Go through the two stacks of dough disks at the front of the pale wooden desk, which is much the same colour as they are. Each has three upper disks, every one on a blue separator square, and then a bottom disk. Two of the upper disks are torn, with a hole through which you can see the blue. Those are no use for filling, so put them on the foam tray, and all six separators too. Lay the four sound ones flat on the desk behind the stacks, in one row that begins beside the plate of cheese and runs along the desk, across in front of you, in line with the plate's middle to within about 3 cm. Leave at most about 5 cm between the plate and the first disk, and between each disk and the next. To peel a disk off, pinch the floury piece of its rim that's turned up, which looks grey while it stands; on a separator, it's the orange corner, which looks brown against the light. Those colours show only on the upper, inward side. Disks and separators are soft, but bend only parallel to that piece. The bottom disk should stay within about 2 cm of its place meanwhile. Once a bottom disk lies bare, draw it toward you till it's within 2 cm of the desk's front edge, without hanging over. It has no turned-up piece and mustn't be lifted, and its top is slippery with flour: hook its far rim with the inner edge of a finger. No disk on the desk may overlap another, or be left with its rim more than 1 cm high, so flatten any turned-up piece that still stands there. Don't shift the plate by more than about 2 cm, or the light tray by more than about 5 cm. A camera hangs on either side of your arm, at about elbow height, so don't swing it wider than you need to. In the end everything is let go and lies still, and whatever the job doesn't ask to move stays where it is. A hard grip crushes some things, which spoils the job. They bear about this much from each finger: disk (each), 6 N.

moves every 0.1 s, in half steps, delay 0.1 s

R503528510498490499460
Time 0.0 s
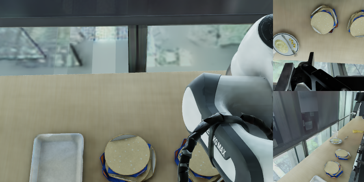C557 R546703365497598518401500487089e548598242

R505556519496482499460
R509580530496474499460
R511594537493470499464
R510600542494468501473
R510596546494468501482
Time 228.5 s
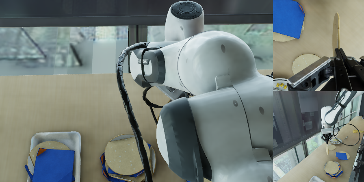C557 R526766416501600500429501571003e533631320

R498502509
R499502504
hold
hold
hold
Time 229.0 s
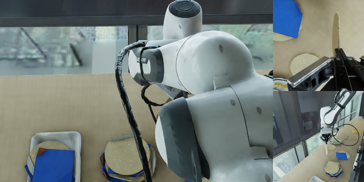C557 R525766417501600500429501571003e532633321

R497500508
R494500513
R491502518
R489502520
R489504520
R489504520
R491504518
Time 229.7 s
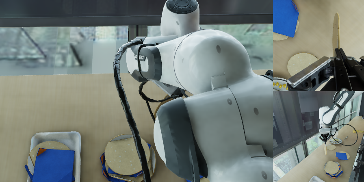C557 R523766420501600500429501571003e532634322

R494504513
R498502509
R499502504
hold
hold
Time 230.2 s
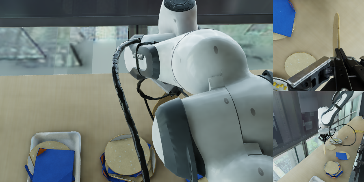C557 R522767422501600500429501571003e532636323

hold
R495500509
R493502515
R491502518
R489504520
R489504520
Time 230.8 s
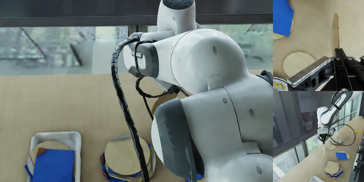C557 R521766423501600500429501571003e531637323

R489504520
R492504519
R494502513
R498502509
R499502504
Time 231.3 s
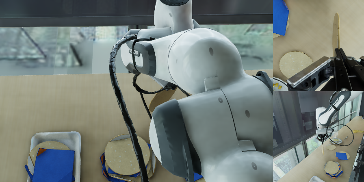C557 R520767426501600500429501571003e531640325

hold
hold
R495500509
R493500515
R491502518
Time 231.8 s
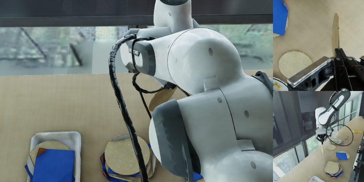C557 R519767427501600500429501571003e531641325

R489504520
R489504520
R489504520
R492504519
R494502513
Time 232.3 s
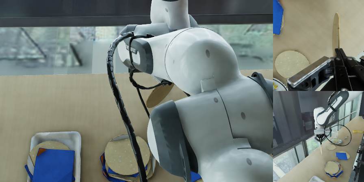C557 R518767430501600500429501571003e530643326

R497502510
R498502506
hold
hold
hold
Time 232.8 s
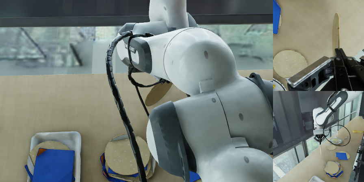C557 R517767431501600500429501571003e530645327

hold
R497500508
R494500513
R491502518
R489504520
R489504520
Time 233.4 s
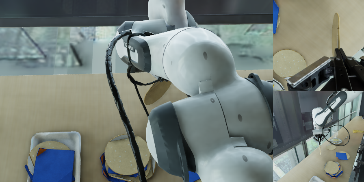C557 R516767433501600500429501571003e530646327

R491504521
R492504519
R496502515
R497502510
R501502506
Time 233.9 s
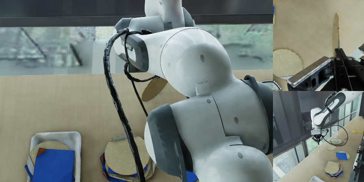C557 R514768435501600500429501571003e529649329

hold
hold
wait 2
R498500509
R493500515
R492502519
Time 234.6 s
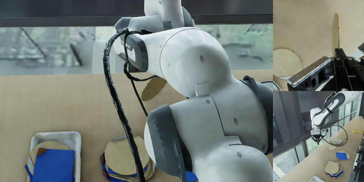C557 R514768436501600500429501571003e529651329

R491504521
R491504521
R488504521
R489504520
R493504515
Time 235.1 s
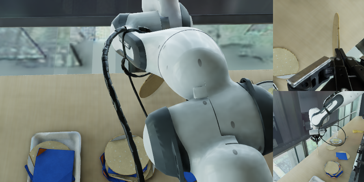C557 R512768439501600499429501571003e529654330

R497504510
R498502506
R499500504
hold
hold
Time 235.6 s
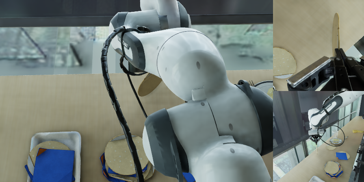C557 R512768441501600500429501571003e528656331

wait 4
R507506495
R510510490
R513512487
R515514484
R517514485
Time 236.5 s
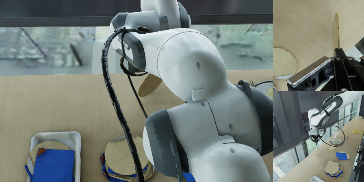C557 R512769440501600499429501571003e529657331

R517512485
R514508488
R510504490
R506500492
R505496494
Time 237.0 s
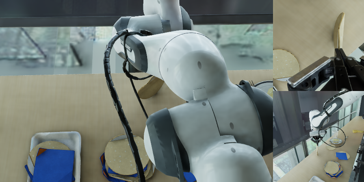C557 R514772438501600498430502571003e529657331

R504494495
R505494491
R504494488
R504498488
R502500491
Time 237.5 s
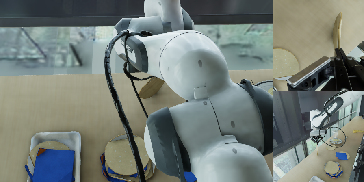C557 R514771439501600500430500571003e529655331

R499502494
hold
hold
hold
hold
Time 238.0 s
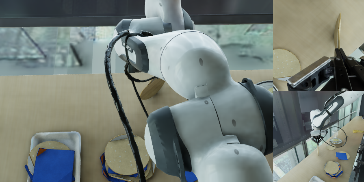C557 R515771437501600500429501571003e529654330

hold
R500500503
R500500503
R500500503
R500500503
R500500503
R500500503
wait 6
R504506498
R509510495
R512514492
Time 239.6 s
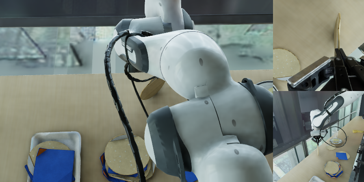C557 R514771437501600500429501571003e529654330

R516518487
R518520484
R518520481
R515516484
R511510486
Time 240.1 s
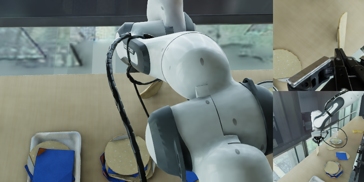C557 R516773437501600500429501571003e530654330

R509504489
R506502489
R506502489
R506502489
R506500489
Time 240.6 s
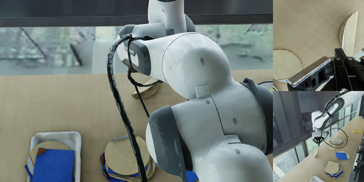C557 R517774436501600500429501571003e530654330

R505498491
R502494494
R500494497
R498496499
hold
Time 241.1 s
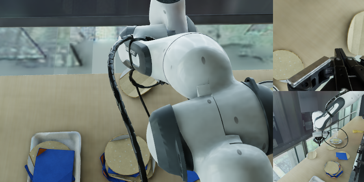C557 R517774435501600500429501571003e530653330

hold
hold
hold
R502506497
R508510493
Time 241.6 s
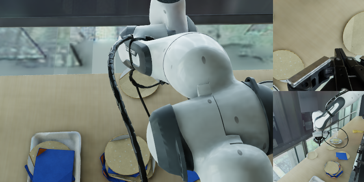C557 R518774435501600500429501571003e530652330

R510512490
R513512490
R513512490
R513510490
R510506490
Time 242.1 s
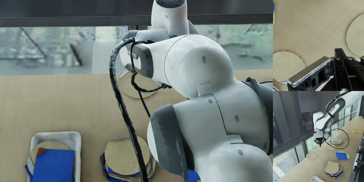C557 R519777433501600500429501570003e530652330

R507502495
R504498498
R503496500
R502496501
hold
hold
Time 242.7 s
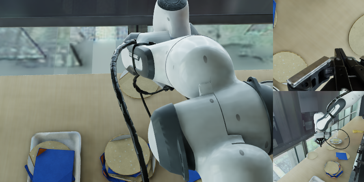C557 R520777432501600500429501570003e531651330

hold
R504504495
R507508491
R510512487
R510512487
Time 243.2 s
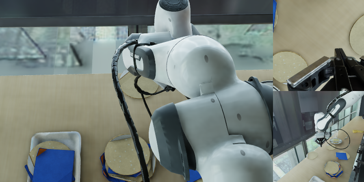C557 R521778432501600500429501570003e531651330

R510512487
R510510487
R506508489
R502504494
hold
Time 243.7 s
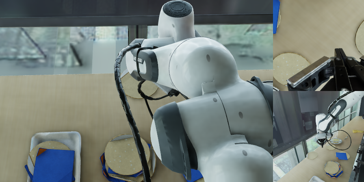C557 R523780429501600500429501571003e532650330

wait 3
R502504494
R506508492
R509512489
R512512489
R513512487
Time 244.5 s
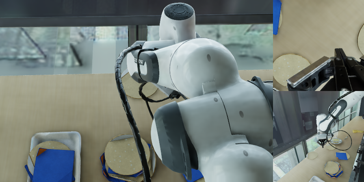C557 R524781428501600500429501571003e532650330

R513510487
R510508490
R507504495
hold
hold
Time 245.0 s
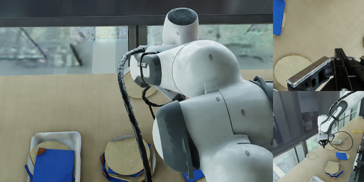C557 R526783426501600500429501571003e532650330

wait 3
R504504495
R506508492
R512512489
R512512489
R512512489
R510510487
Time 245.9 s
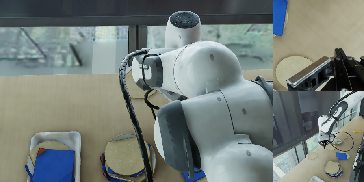C557 R528785425501600500429501571003e533649330

R507508491
R502504494
hold
hold
hold
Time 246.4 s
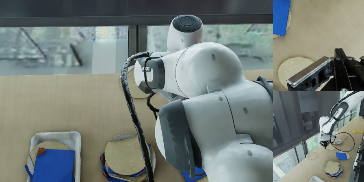C557 R529786424501600500429501571003e533649330

hold
R502504494
R507510491
R509512489
R512514489
R512512489
R512512489
R507510491
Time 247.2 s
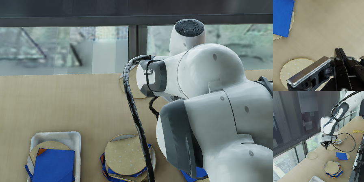C557 R531788422501600500429501571003e534649330

R504506495
hold
hold
hold
R475506519500500503537
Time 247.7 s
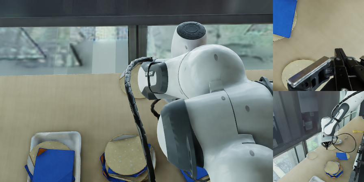C557 R532789421501600500429501571003e534649330

R453512537500500503537
R453512540500500503534
R445522553500502500525
R440532560497502498516
R448534553495504496508
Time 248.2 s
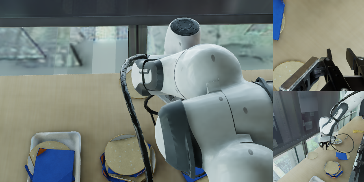C557 R525788425498600501428498569036e533651330

R442538556497506495500
R445540556498506496500
R451538555498506496500
R465534544498506496500
R473536537497506495500
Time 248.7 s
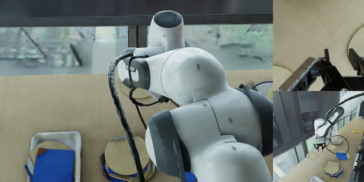C557 R515791432498600501428498569040e530661332

R478538531497506495500
R479540529497506495500
R479538527499506494500
R484534520499504494500
R488534516499504494500
